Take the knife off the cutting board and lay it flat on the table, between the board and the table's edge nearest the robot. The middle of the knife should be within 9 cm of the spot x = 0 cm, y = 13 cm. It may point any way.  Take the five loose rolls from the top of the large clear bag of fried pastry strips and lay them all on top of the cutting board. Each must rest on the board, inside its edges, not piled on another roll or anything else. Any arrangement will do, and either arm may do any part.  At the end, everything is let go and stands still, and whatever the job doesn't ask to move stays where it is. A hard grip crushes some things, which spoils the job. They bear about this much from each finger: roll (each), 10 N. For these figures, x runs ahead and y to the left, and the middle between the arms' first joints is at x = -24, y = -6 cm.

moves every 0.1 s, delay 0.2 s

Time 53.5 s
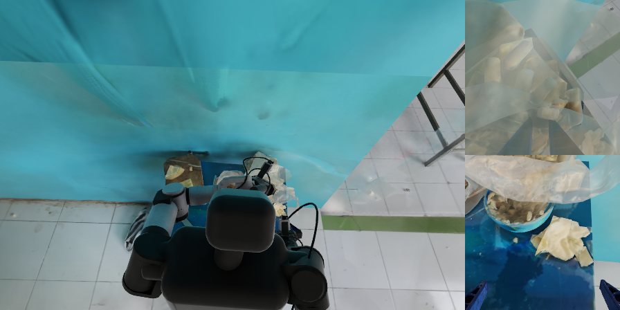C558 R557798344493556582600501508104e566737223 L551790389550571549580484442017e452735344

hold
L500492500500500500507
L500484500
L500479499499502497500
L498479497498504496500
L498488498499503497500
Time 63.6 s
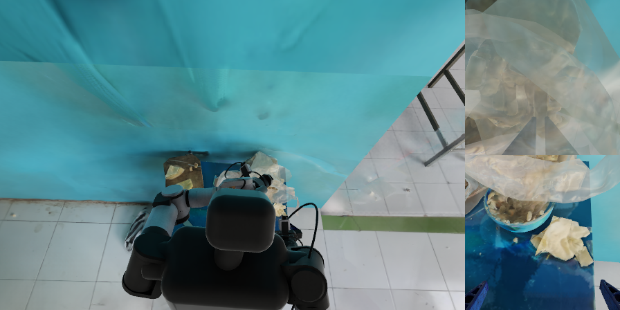C558 R557798344493556582600501508104e566737223 L546784389539572557571437531010e452737342

L501498501
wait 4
L487495499498501502500
L475490498497501504500
L456486501495502507500
L445487499492504510500
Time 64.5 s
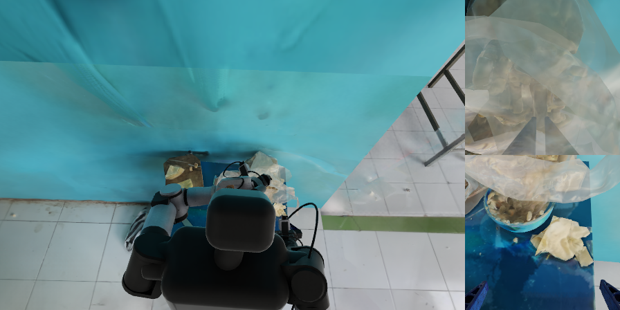C558 R557798344493556582600501508104e566737223 L542783388538574555573439531010e449736343

L437492503492504512500
L439498501491504512500
L436502501490504512500e469491498
L436501502491504512500e472491497
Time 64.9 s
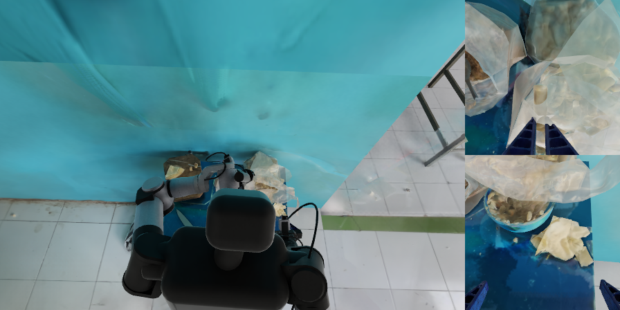C558 R557798344493556582600501508104e566737223 L523779388530584546582453532010e437730347

L436504501490503512500
L437504502490504513500
L440508504492503512500
L443513504493502510500
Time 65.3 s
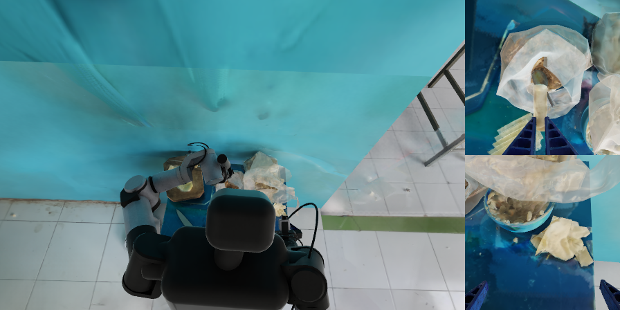C558 R557798344493556582600501508104e566737223 L493781389513595530592477531010e423725346

L453526503495502507500
L463535504497500504500
L474535503
L480529503
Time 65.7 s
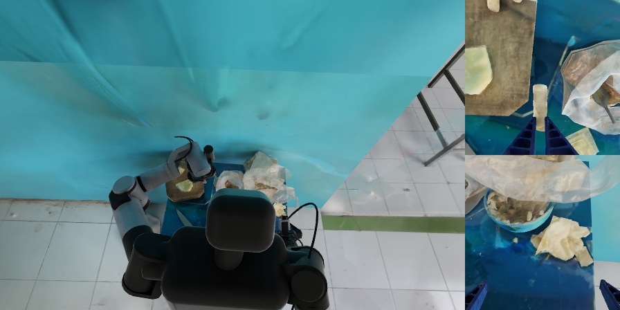C558 R557798344493556582600501508104e566737223 L472789391503597522596491528010e416722344

L490516501
L495506500
hold
hold
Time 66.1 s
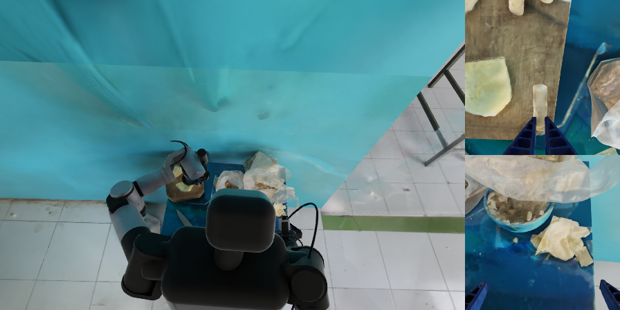C558 R557798344493556582600501508104e566737223 L466798392501598521596493529010e413725341

hold
L499506501
L499512501
L500514499
L500512499
L501508499
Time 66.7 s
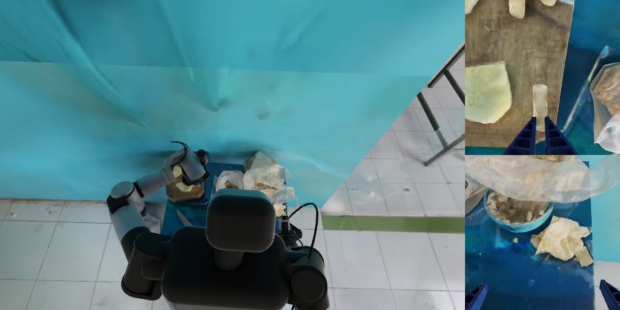C558 R557798344493556582600501508104e566737223 L465801393501598521595493529010e413726341

L501506499
L501503499500501500509
L501502499500501500509
L501501499500500500506
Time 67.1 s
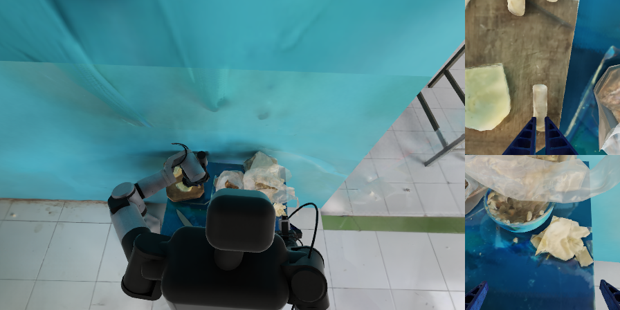C558 R557798344493556582600501508104e566737223 L465803393501598521595493529010e413728340

hold
hold
hold
L501489499
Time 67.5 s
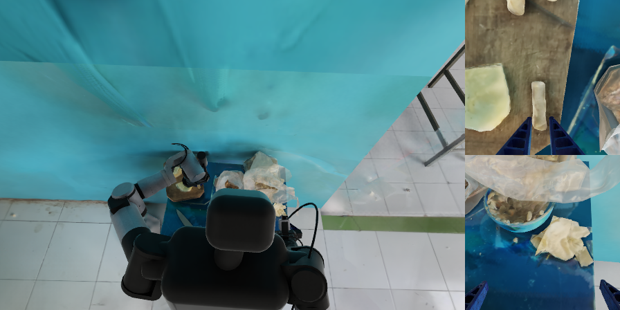C558 R557798344493556582600501508104e566737223 L465804393501598521596493529018e413727340

L501476498
L512460500502499498500
L522453499504497496500
L542464498508496492500
L554478498511494491500
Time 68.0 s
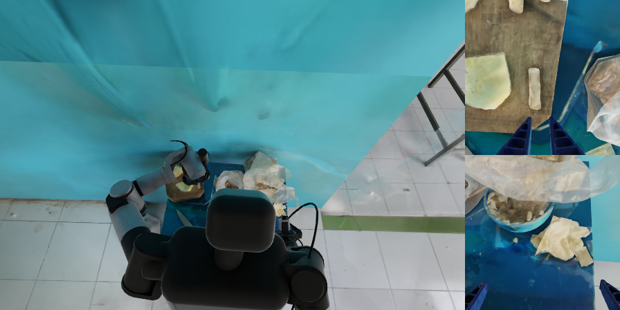C558 R557798344493556582600501508104e566737223 L466796392501598521595493530018e413725341

L562485495510495490500
L560486495510495490500
L559487496510494491500
L560488494510494491500
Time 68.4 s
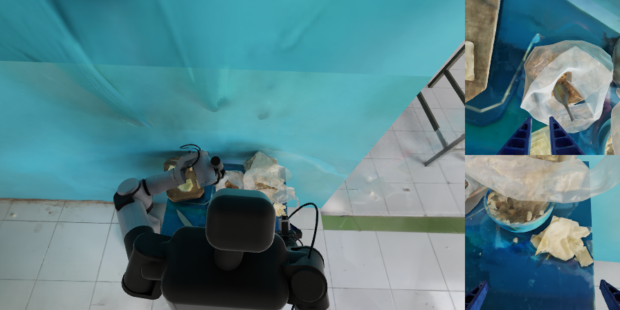C558 R557798344493556582600501508104e566737223 L489784390512593536589474537018e421726344

L561492494509495492500
L560498492508496493500
L558506491506496495500
L557512490504497496500
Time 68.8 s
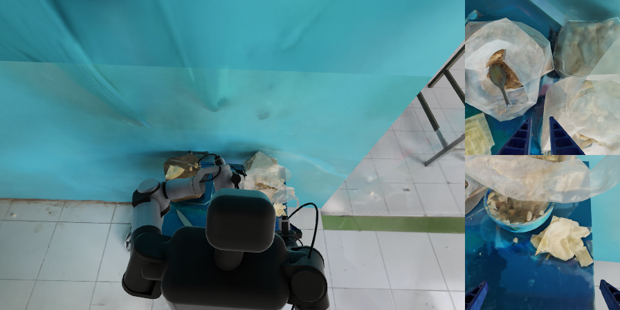C558 R557798344493556582600501508104e566737223 L514780387520584550581457540018e436731346

L551517494503498497500
L543520498503498498500
L525520506
L511519511
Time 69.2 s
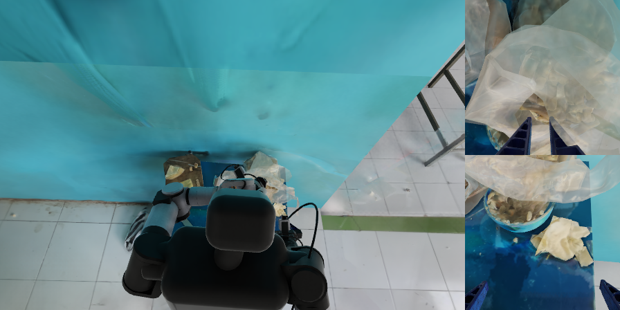C558 R557798344493556582600501508104e566737223 L537785384523580556576450540018e453735343

L501511510
L500504502e500495503
Le499495504
L499499502
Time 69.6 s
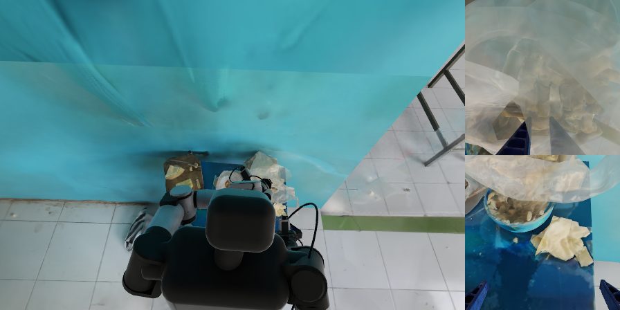C558 R557798344493556582600501508104e566737223 L542791386523579557576449541018e459736342

hold
hold
L501503505500501500500
L503505508
L502507508
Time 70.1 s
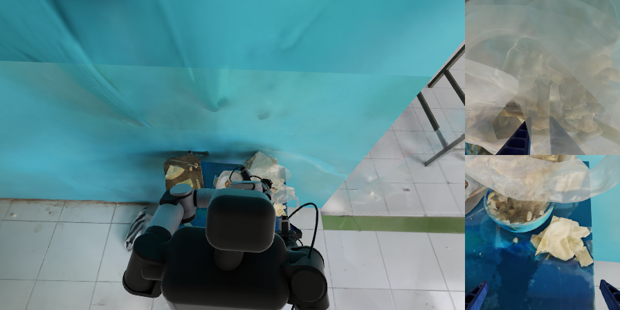C558 R557798344493556582600501508104e566737223 L542791386523579557576449540018e459735342

L503507506
L502506504e501492505
L502505503e500490506
L500503503
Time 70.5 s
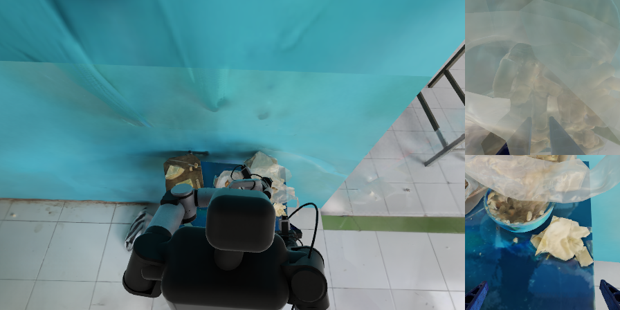C558 R557798344493556582600501508104e566737223 L543793389523579557576449540018e460735342

L499503501
L499502501
hold
hold
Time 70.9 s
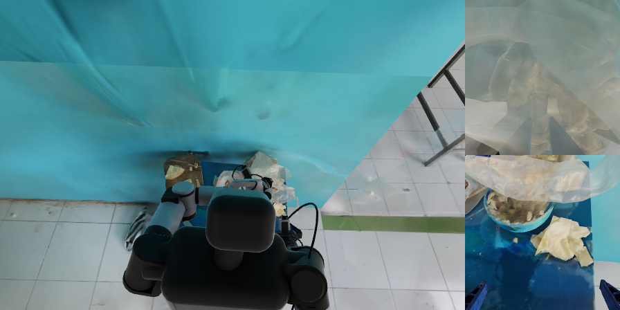C558 R557798344493556582600501508104e566737223 L543794390524579557576449540018e460733343

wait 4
L499501500500501500491
L499501500500501500491
L500501499500500500495
hold
hold
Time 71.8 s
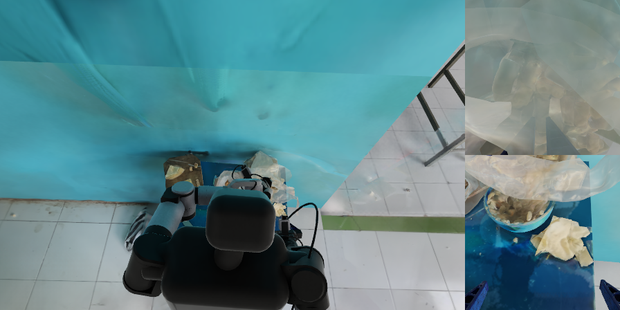C558 R557798344493556582600501508104e566737223 L543795390524579557576449539012e460733344

hold
L500494500
L500488500
L500480501501501498500
L500477501502501497500
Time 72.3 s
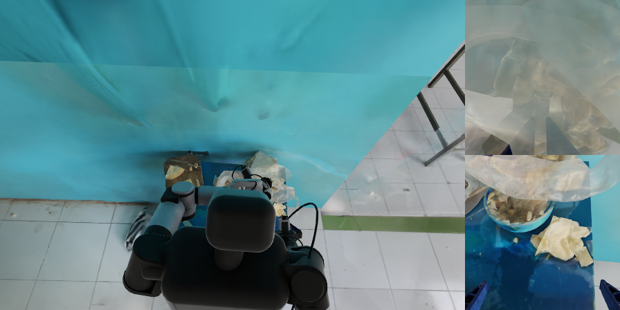C558 R557798344493556582600501508104e566737223 L543794390523579556577449539012e460732344

L500478500502501497500e492489508
L500480499502501497500e492488508
L500487501
L500495500
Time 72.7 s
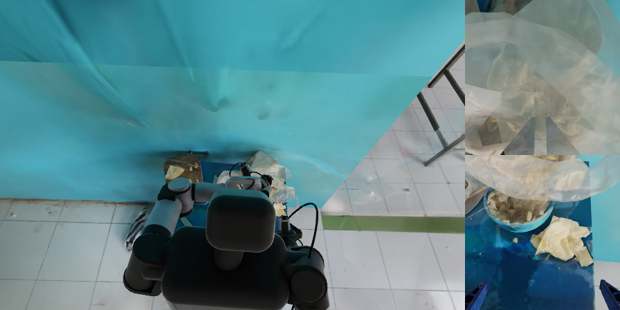C558 R557798344493556582600501508104e566737223 L543787389526578557575446538012e457730346

hold
hold
hold
hold
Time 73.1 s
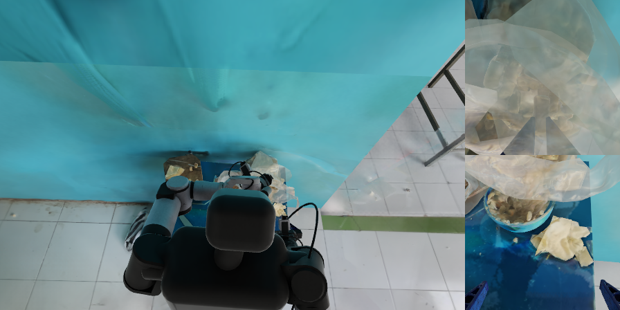C558 R557798344493556582600501508104e566737223 L543784389528577558575445536012e456728347

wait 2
L489495500499501501500
L479490499498502503500
L463487502495502505500
L453486503493504506500
L445490511493504507500
L446496513492504507500
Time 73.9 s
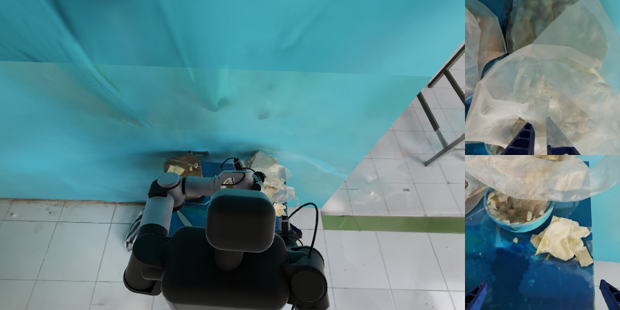C558 R557798344493556582600501508104e566737223 L531781389525582552580452537012e447725349

L444501515491503508500e468495497
L444503516491503508500e472497495
L443504516491503507500
L443503517491503508500
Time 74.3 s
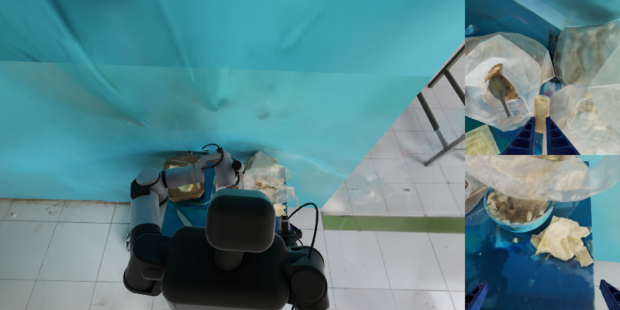C558 R557798344493556582600501508104e566737223 L508780395517590541587467536012e433720351

L443504516492503508500
L445504516492503508500
L448511515493502507500
L452516514494501505500e494505496
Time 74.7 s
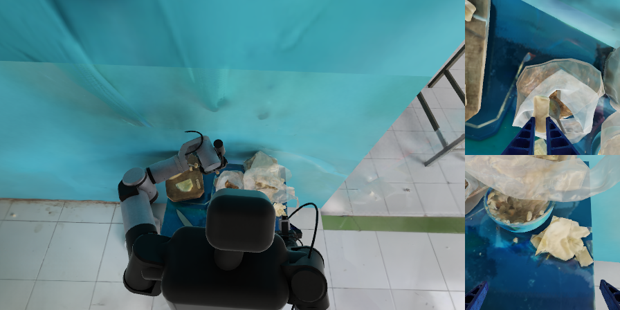C558 R557798344493556582600501508104e566737223 L485782402508596528593483533012e424716350

L461527510496500503500e495513494
L470534508498499502500
L480532504
L485527502
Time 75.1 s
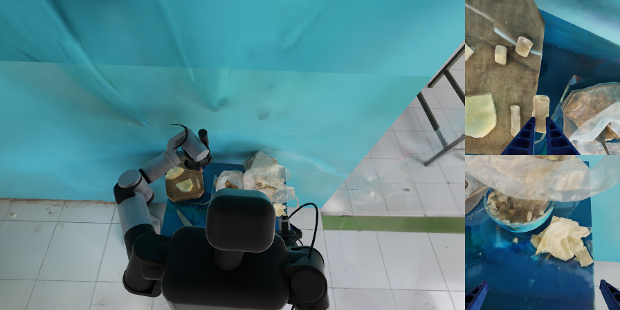C558 R557798344493556582600501508104e566737223 L468788407502598522594491531012e421717348

L493515501
L498506500
hold
hold
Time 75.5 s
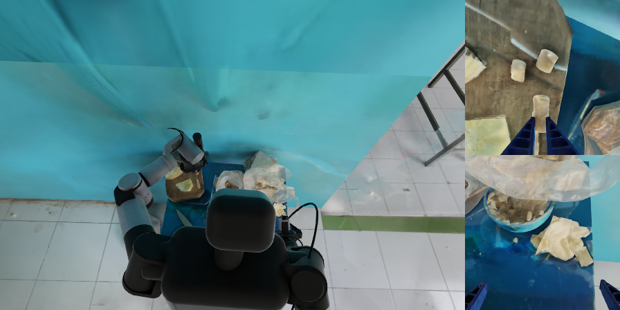C558 R557798344493556582600501508104e566737223 L462798409501598521594492532012e420721347

hold
L501506500
L501512500
L500514499
L500512499
L500508499
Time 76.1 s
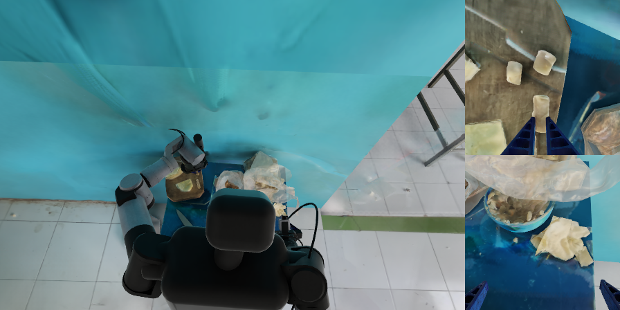C558 R557798344493556582600501508104e566737223 L462801409501598521595492532012e421722347

L500506499
L500503499500500500510
L500503499500500500510
L500502499500500500507
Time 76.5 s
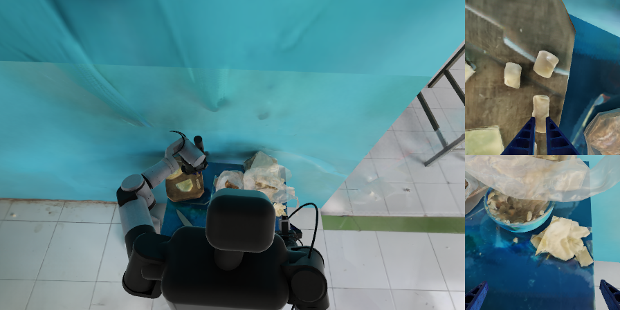C558 R557798344493556582600501508104e566737223 L463803409501598521595492532014e421723346

hold
hold
hold
L499488499
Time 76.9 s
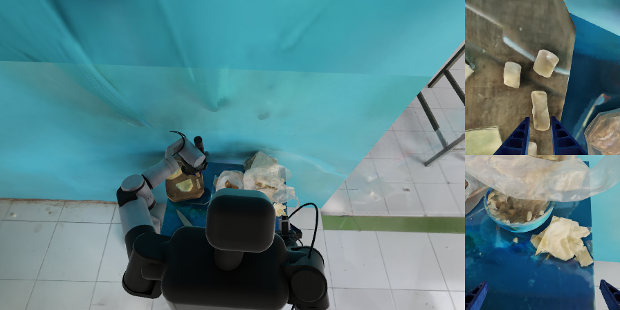C558 R557798344493556582600501508104e566737223 L463804409501598521595492532022e421723346

L500474499
L512459497502500498500
L525453492503499497500
L543465487504499495500
L555479485506499493500
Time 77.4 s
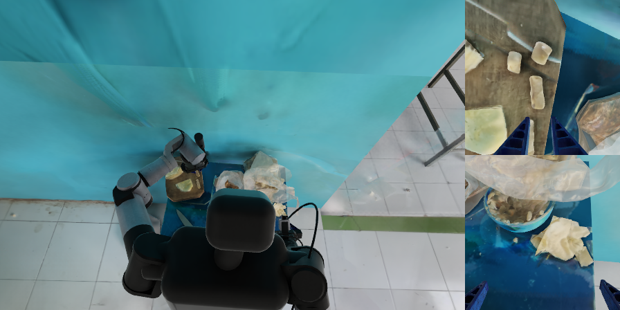C558 R557798344493556582600501508104e566737223 L465793407502598522594491533022e420720347

L560487481506499493493e517514502
L560487481506499494493e522515503
L561487480505499493500
L559487482506499493500
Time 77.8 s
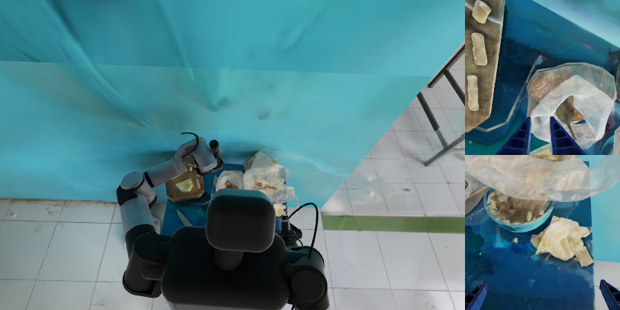C558 R557798344493556582600501508104e566737223 L486784400509595530591480535018e424721348

L559492483505499494500
L560496483505499495500
L559504486504499497500
L559511487503500498500
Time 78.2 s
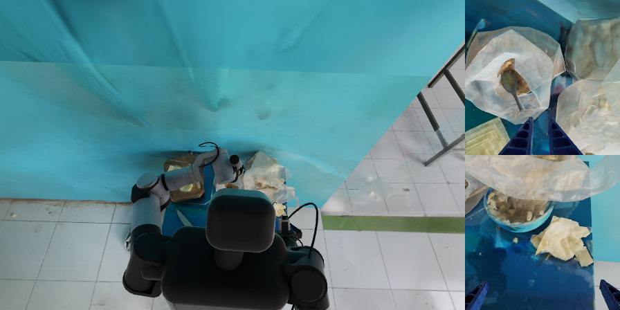C558 R557798344493556582600501508104e566737223 L508780393517592536588470536015e434724349

L553517492502500498500
L546520495501499498500
L526521503
L511521508
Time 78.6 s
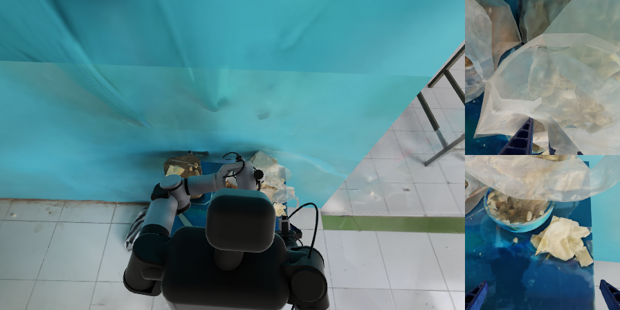C558 R557798344493556582600501508104e566737223 L534785386521589541586463535015e454728348

L500513508
L499505501
hold
hold
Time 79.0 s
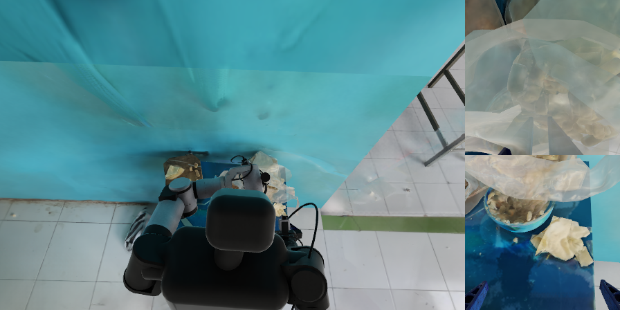C558 R557798344493556582600501508104e566737223 L539791388521589541586463536015e460729346

L501504503500501500500
L502507506
L502509505
L502508504
L501506503e501493503
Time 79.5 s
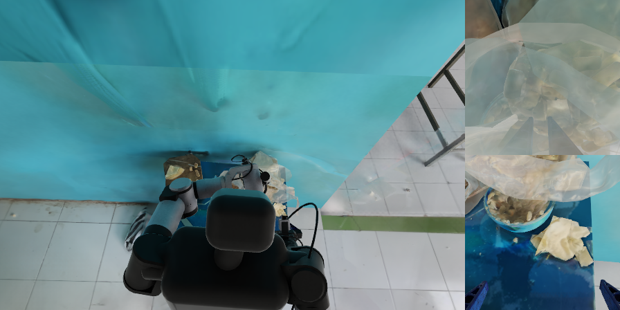C558 R557798344493556582600501508104e566737223 L540792389522589541586463535015e460729345

L501505502e500491504
L499503503
L499504502
L499503501
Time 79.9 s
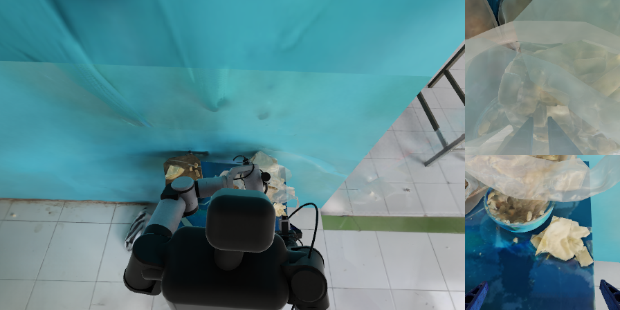C558 R557798344493556582600501508104e566737223 L541795390522589541586463535015e462728346

hold
hold
hold
hold
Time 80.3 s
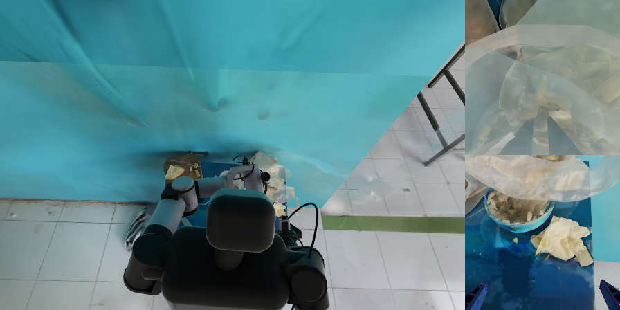C558 R557798344493556582600501508104e566737223 L540796391521589541586463535015e462728346

L500502499
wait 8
L500501499500501500494
L500501499500501500494
hold
hold
hold
hold
L499495500
L499489500
L500480501501500499500
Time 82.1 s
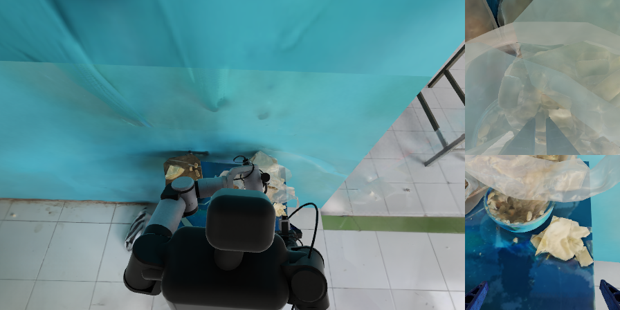C558 R557798344493556582600501508104e566737223 L541796390522588541586463534012e462728346

L501474502502500497500
L501475501502501496500
L501478500502502496500e488489507
L501486501502501498500e492490505
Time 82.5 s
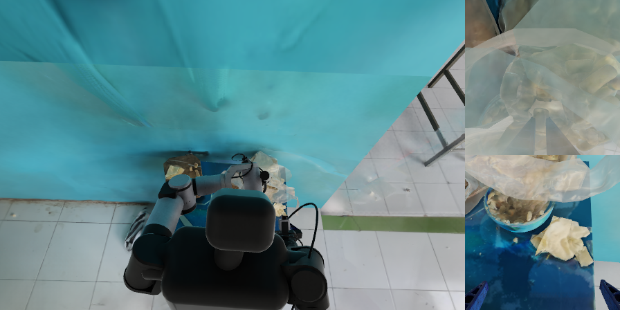C558 R557798344493556582600501508104e566737223 L540790390523588541586461534012e459726348

L501493502
L501497501
L501497501
L501497502
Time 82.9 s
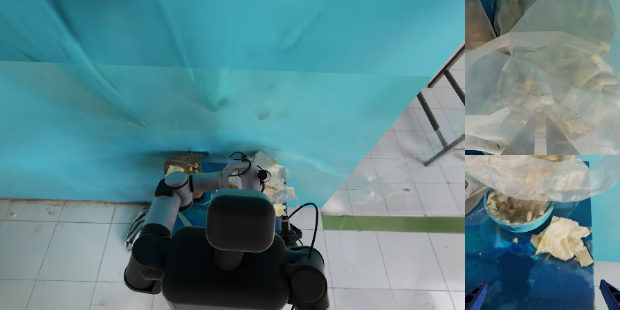C558 R557798344493556582600501508104e566737223 L540786390526587542585459533012e457723349

L501497502
L500497502
L500498501
hold
hold
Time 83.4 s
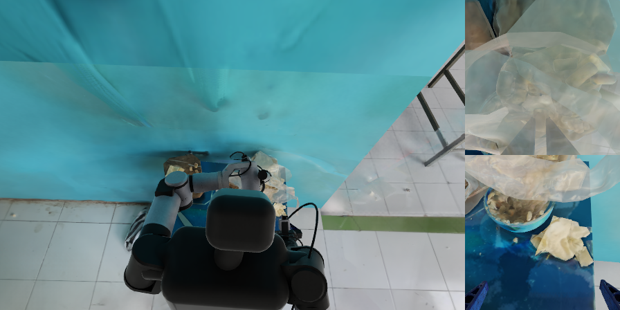C558 R557798344493556582600501508104e566737223 L540785390526587543585459532012e456723349

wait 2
L488493499499500501500
L476487499498500502500
L459485502496500503500
L447485503495500504500
L439493508494499506500
L440500510494500506500
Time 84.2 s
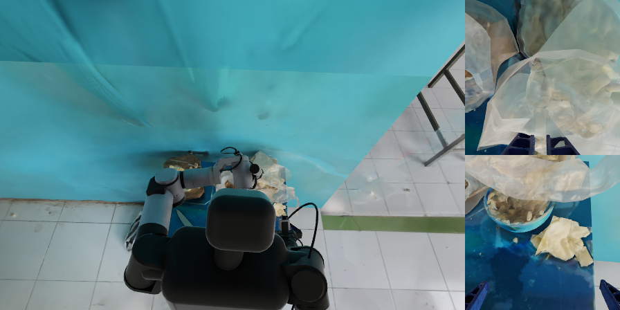C558 R557798344493556582600501508104e566737223 L527780391522589539587463534012e447720351

L438504513494499506500e466502494
L438505513494499506500e470503493
L439506512493499505500
L437505514493499506500
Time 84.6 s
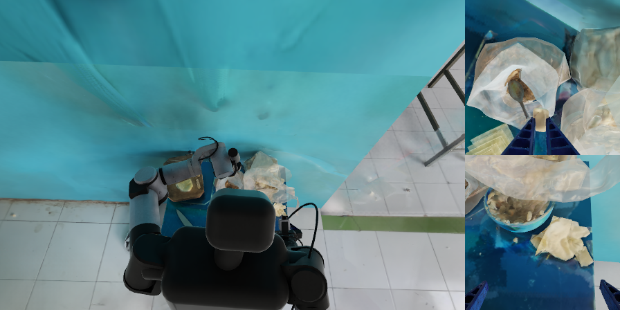C558 R557798344493556582600501508104e566737223 L505779396514593534590473536012e433718351

L439507513494498506500
L441510512494498505500
L446516509495499503500
L450520509497498502500
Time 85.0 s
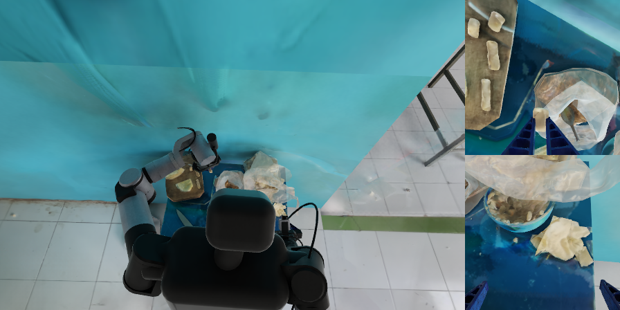C558 R557798344493556582600501508104e566737223 L477782403505597525592486538012e421716349

L456527506
L461530505e488515488
L467527502e491515490
L474523501
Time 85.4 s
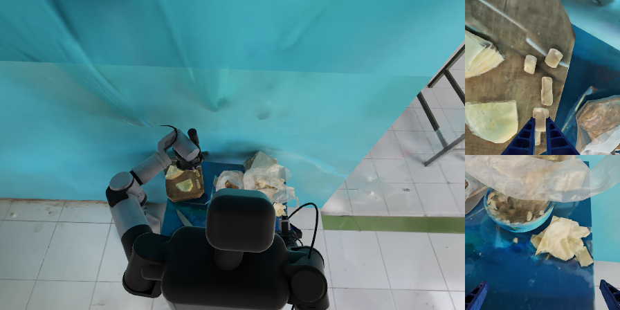C558 R557798344493556582600501508104e566737223 L457790408502598522592490539012e414717345

L486512501
L495505500
hold
hold
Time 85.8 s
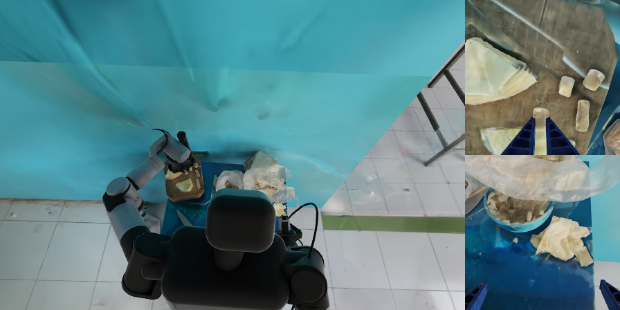C558 R557798344493556582600501508104e566737223 L448797409502598521591490540012e411721343

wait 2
L501506500
L501512499
L500515497
L500514497
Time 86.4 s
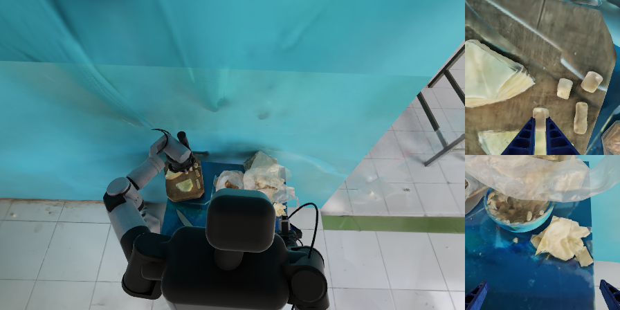C558 R557798344493556582600501508104e566737223 L449798409502598522591489540012e412721343

L500509499
L499506499
L499504499499500501511
L499504498499500501511
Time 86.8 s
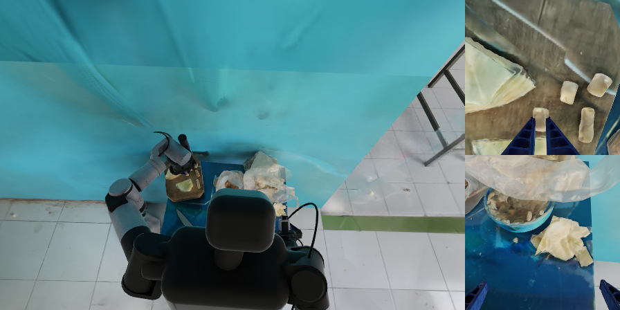C558 R557798344493556582600501508104e566737223 L449802409502598521591490540012e413723342

L500502499500500500507
hold
hold
L498500499
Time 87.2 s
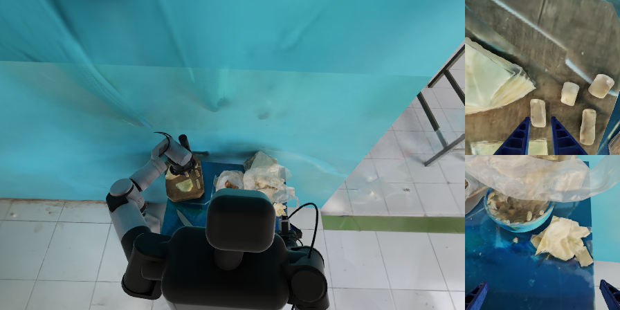C558 R557798344493556582600501508104e566737223 L449803409502598521591490539022e413723342

hold
hold
hold
hold
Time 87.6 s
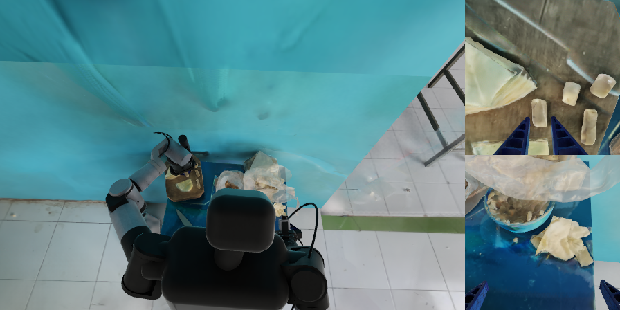C558 R557798344493556582600501508104e566737223 L449803409502598521591490540022e413723342

L500489499
L500478498
L507463494504505502500
L512454487507510505500
L519458481511516508538
L522466477514519510538
